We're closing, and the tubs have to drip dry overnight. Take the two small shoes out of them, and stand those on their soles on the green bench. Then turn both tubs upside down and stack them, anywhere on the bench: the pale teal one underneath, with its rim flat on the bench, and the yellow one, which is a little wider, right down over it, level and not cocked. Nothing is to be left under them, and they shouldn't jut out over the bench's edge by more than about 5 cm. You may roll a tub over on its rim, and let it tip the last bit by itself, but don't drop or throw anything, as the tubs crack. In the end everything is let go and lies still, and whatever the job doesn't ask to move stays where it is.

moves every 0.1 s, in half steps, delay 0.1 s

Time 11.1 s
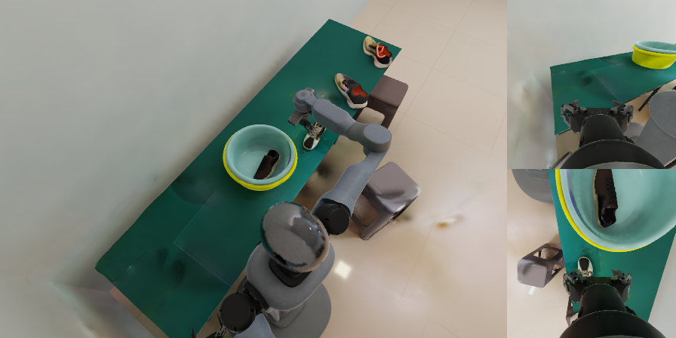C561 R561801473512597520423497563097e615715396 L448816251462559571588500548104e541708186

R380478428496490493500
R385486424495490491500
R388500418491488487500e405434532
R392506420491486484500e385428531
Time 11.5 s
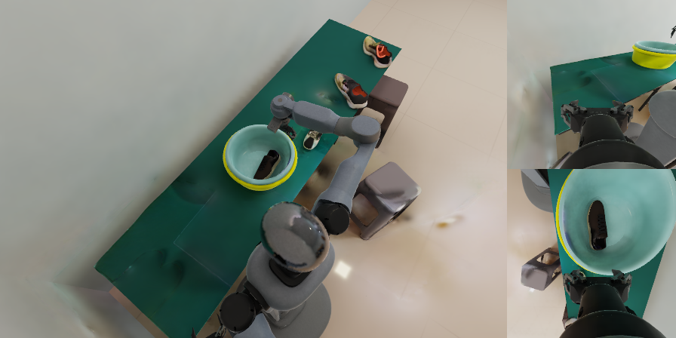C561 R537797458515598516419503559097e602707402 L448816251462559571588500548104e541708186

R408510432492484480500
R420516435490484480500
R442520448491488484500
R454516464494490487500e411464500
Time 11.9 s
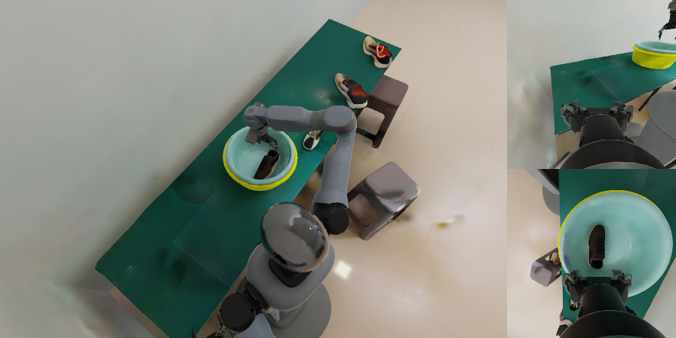C561 R518799444526596511415518549097e579697407 L448816251462559571588500548104e541708186

R480510481496496493500e446468495
R497498503
R505500506
hold
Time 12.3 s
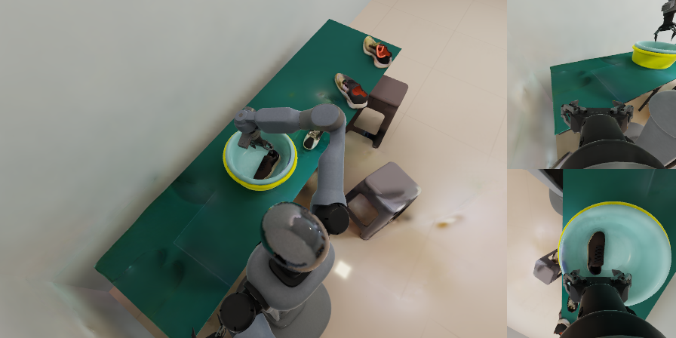C561 R513801440530595510414523546097e569694407 L448816251462559571588500548104e541708186

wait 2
R503530497500502500505
R505560493500502500505
R515598487500504497500
R515614484e464526511
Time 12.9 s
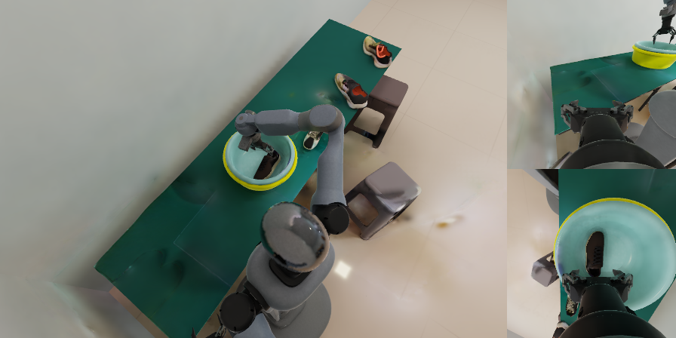C561 R513808440529595510415521548101e568696408 L448816251462559571588500548104e541708186

R520608487e464526508
R523592495500502497500
R523572501
R518558502
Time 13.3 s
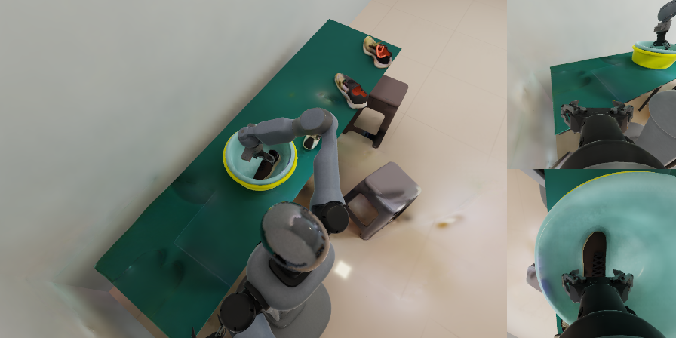C561 R517829438530595509416522549101e563702410 L448816251462559571588500548104e541708186

R513542505
R514534504
R507518502
R503506500
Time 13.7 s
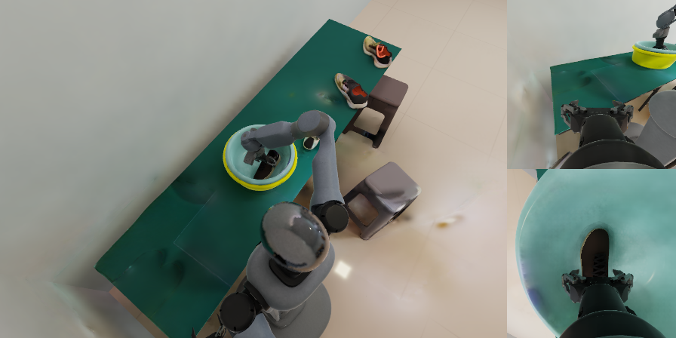C561 R519836439530595509416522549101e562707411 L448816251462559571588500548104e541708186

hold
hold
hold
R500502500500500500460
R500502500500500500460
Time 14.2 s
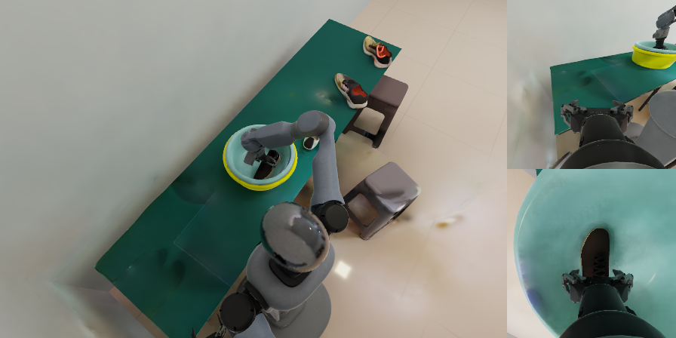C561 R519837439530595509416522549097e562707411 L448816251462559571588500548104e541708186

R501500499500500500460
R506502497499500499460
R506502497499500499460
R506502497499500499460
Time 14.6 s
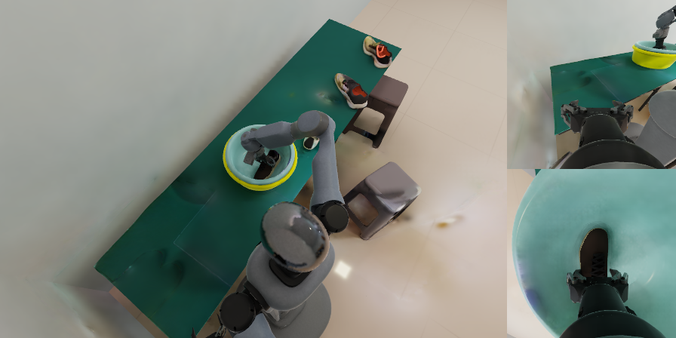C561 R519837439530595510416522549085e562707411 L448816251462559571588500548104e541708186

R503502497
R503502497
R503502497
R503502497
R503476497
R503450497
R496404501
R485370508
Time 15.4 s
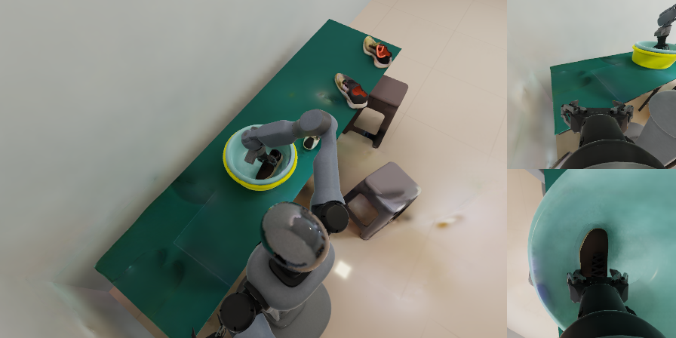C561 R522828438533594508417525549085e566702409 L448816251462559571588500548104e541708186

R478354509503498506490
R477354505503498506490
R451362496505494506490e500418465
R427370491507488507490e475414461
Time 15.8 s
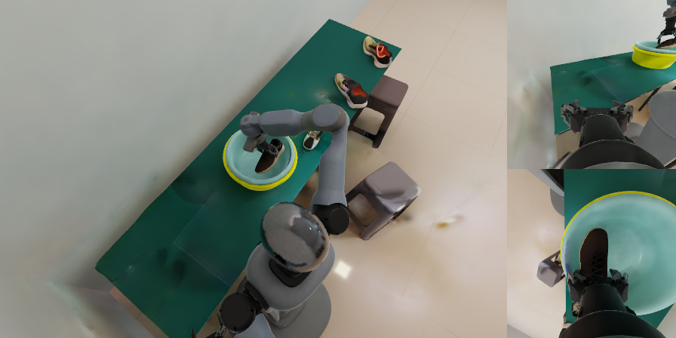C561 R520804437532594508416524549085e570691405 L448816251462559571588500548104e541708186

R396398484508480509490
R377426477508478512490
R363448468508476512490e415454469
R359454469508476512490e407456463
